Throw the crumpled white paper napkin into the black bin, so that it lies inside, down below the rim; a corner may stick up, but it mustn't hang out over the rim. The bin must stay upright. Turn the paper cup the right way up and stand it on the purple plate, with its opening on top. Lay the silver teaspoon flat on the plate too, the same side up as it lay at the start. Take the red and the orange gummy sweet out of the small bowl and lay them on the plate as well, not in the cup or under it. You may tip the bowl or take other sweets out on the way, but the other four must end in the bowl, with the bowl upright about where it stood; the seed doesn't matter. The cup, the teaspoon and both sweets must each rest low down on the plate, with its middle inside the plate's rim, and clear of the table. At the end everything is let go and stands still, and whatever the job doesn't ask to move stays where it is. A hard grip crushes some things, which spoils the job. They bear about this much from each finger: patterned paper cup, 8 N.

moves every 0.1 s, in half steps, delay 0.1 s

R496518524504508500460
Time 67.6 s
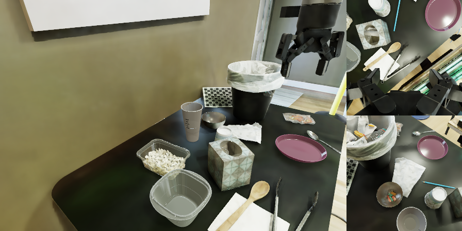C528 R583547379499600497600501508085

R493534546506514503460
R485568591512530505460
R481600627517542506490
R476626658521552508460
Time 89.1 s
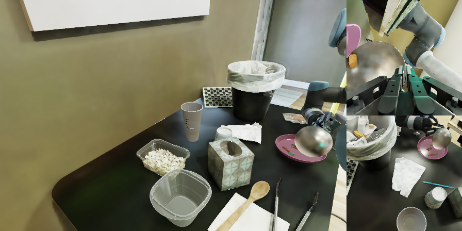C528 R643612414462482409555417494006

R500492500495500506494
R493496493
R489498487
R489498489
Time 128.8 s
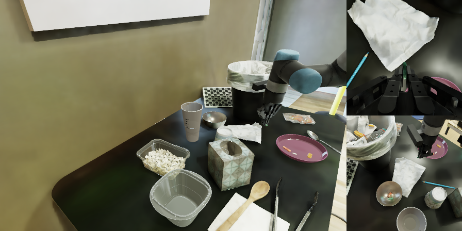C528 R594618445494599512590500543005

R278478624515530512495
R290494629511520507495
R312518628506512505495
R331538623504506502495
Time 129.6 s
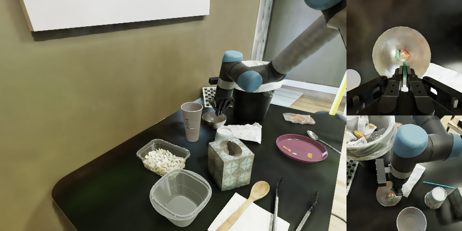C528 R551622472491598520596503528005

R475584524
R484568514
R491544509
R493524505
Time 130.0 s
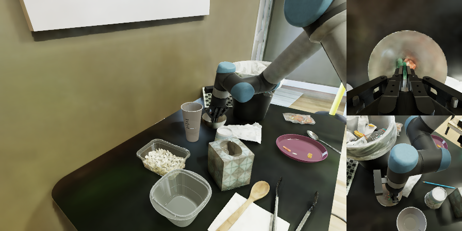C528 R548634476491598520596503528005

R495510506
R496502504
R496498504
R496496504
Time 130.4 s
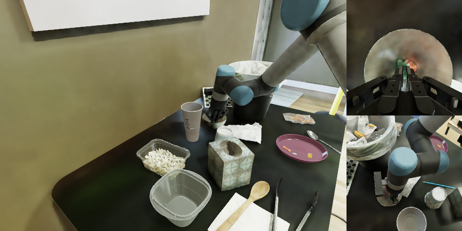C528 R547636476491598520596503528005

R496496504
R496496504
R498498502
hold
hold
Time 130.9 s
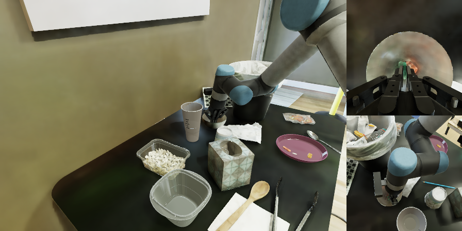C528 R547636476491597521596503528005

hold
hold
R502500498498500500514
R502500498500500500514
R505470492500500500514
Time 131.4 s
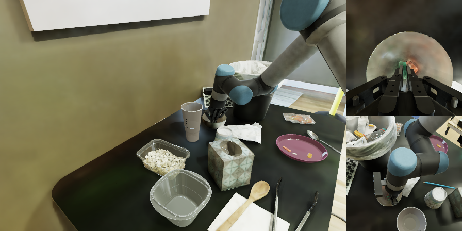C528 R547636476491597521596503528005

R505438488500500500514
R517394476500498500506
R526356462500496498500
R567364431502482496500
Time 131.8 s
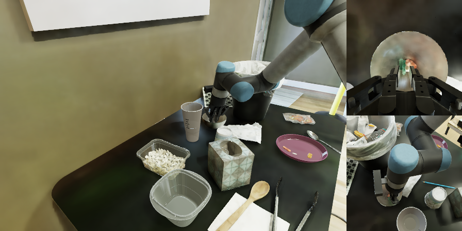C528 R548628475491598520596503529019

R605382400505468492500
R644416374505462490511
R671446357503462488511
R696472351497476490511
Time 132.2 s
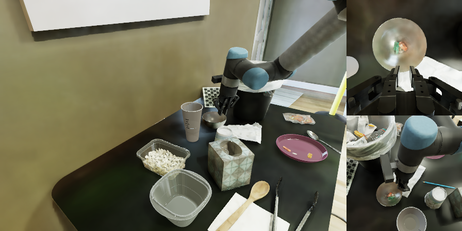C528 R558616465492598520592500538019

R712488349491490491511
R724500350483506492500
R730508351479518494500
R734514355477524494500
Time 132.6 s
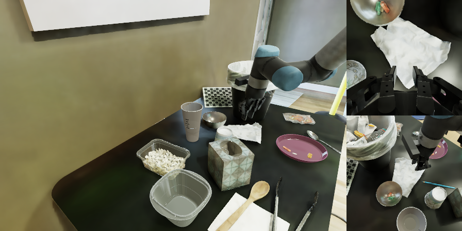C528 R587614445495599515590498543030

R738520359476528496500
R743530386476528496500
R746538413478526496500
R743550459484522496500
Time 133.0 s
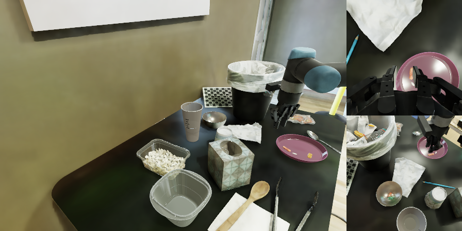C528 R612617432498600507594499534030

R737560498488516497500
R725566539492510499500
R712572568496506500500
R677566574
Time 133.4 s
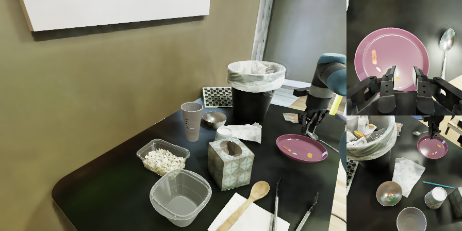C528 R640623430500600501596500527030

R647556571
R601538553
R563524535
R536512520
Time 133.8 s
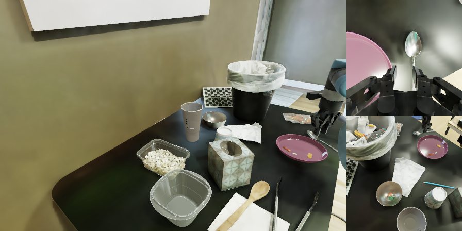C528 R658630438500600500597500526030

R519506512
R509502507
R506500505
R504498502
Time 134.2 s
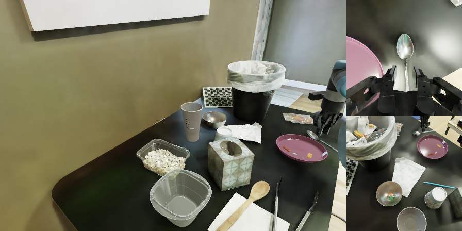C528 R661632440500600500597500526030

hold
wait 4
R500518496500492500500
R503536492500484500500
R503546490500482500500
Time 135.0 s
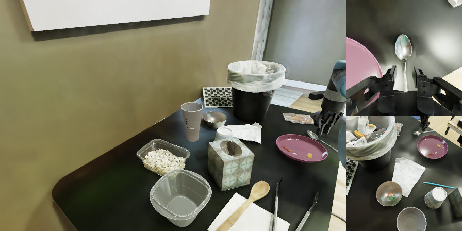C528 R662632440500600501596500527030

R501552488498482500500
R501546490498486500500
R499542492498492500500
R499530494
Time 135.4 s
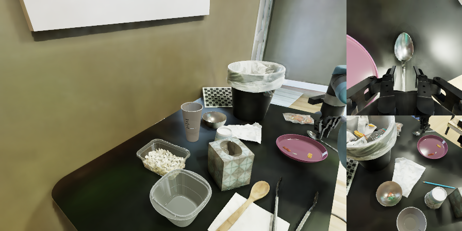C528 R662637440500600501594499534030

R499522494
R497514494498500500470
R497510494498500502470
R497508494498500502470
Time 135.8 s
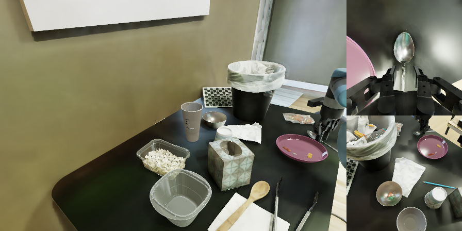C528 R662639439501600501594499535030

R497506494
R496506496498500502482
R496504496500500500494
R496504496500500500494
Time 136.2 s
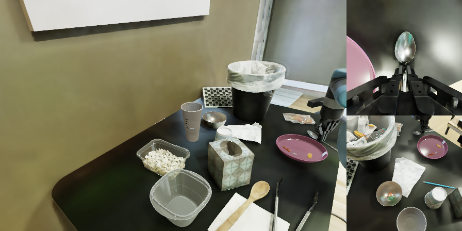C528 R662640439500600501594500535006

R498504496500500500494
R498504496
R498504496
R498504496
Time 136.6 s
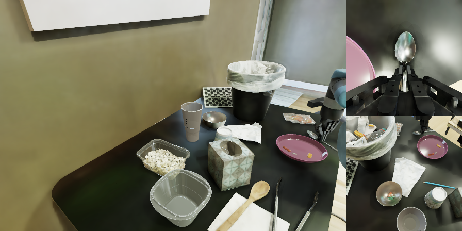C528 R662640439501600501594499535006

R498504496
R498504496
R498504496
R498504496
R492476495
R487450493
R459422484498506502494
R432402477498512500494
R383416460500526500494
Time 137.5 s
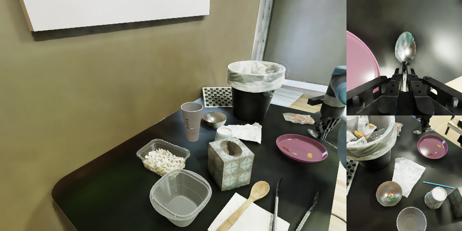C528 R661635438500600500594500534006

R341436447500538500494
R323464442500544500494
R317486439500546500494
R348520448500536500494
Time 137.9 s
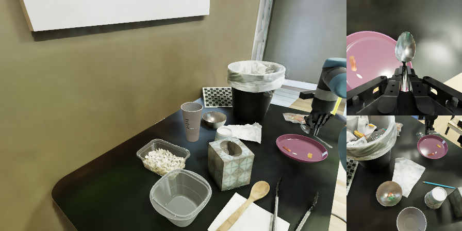C528 R644627433500600500598500521006

R379548460502526500494
R418558474502516500494
R448562483502508500494
R469554491
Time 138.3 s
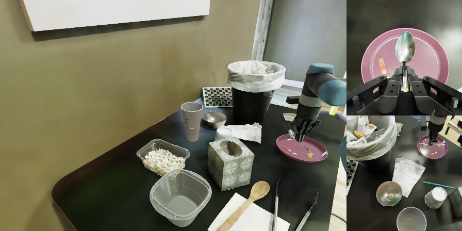C528 R628633427500600500600500508006

R482544496
R490530499
R496518500
R498508500
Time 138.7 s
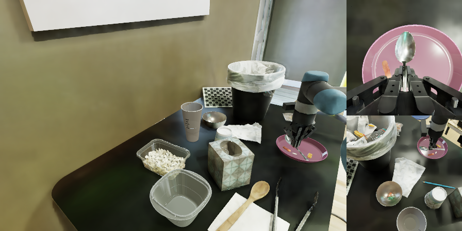C528 R626637427500600500600500508006

R498504500
hold
hold
hold
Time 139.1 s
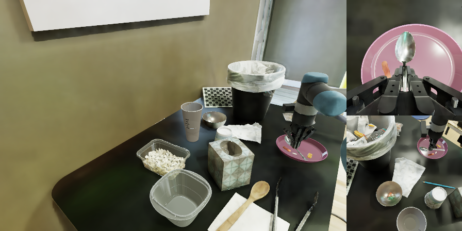C528 R626638427500600500600500508006

hold
R498498502500500500514
R500496502500500500513
R498468502500500500513
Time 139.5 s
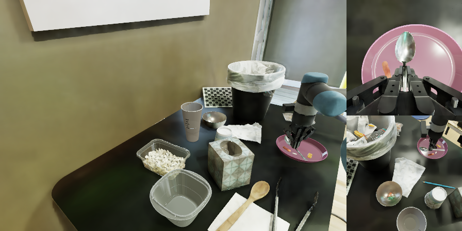C528 R626638427500600500600500508006

R498440502500500500513
R460414514500500500537
R425396526500500500531
R381410542500484500531
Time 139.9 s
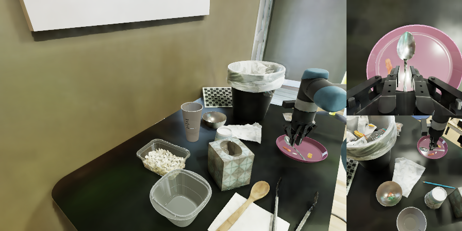C528 R623632427500600499600500508019

R348430553502466500531
R346460553502438500519
R354482549502416500505
R375500542502398500500
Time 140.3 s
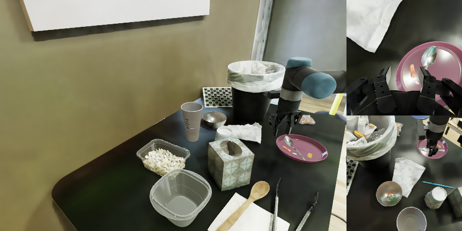C528 R609625432500600500598500520050

R392512535500388500500
R404518530500384498500
R413522529500382498500
R423522526500390498500
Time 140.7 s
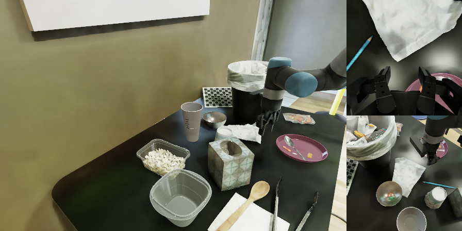C528 R595626436500600500580500560050

R431522525500398500500
R450516519500424500500
R469510513500450500500
R483504508500472500500
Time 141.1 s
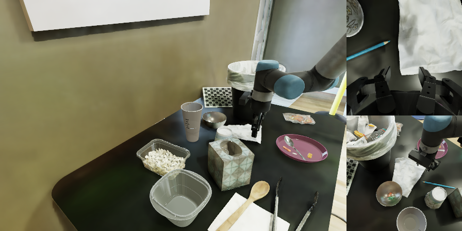C528 R586628439500600500548500587050

R491502505500486500500
R495500506500494500500
R498500504
hold
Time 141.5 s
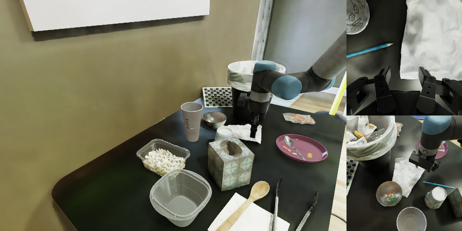C528 R585629439500600500540500591050

hold
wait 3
R481500510
R460500522500504500500
R430500537500506500500
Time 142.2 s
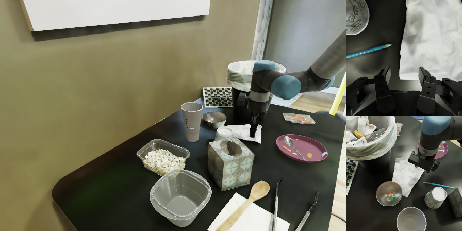C528 R584629440500600500540500592050

R406500551500510500500
R404518551500510500500
R411536547500508500500
R436554534
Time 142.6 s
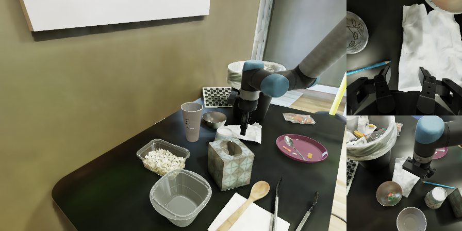C528 R573630446500600500544500590050

R458566520
R477562512
R487554505
R494538503500500500460
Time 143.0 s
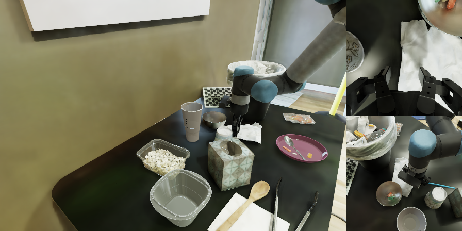C528 R569636448500600500545500589050

R498524502500500500460
R498514502502500500460
R500506502
R500504500502500500462
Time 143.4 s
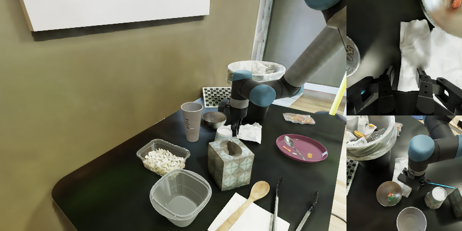C528 R568640449500600500545500589031

R500504496500500500476
R501500488500500500484
R503500488500500500490
R503500488500500500491
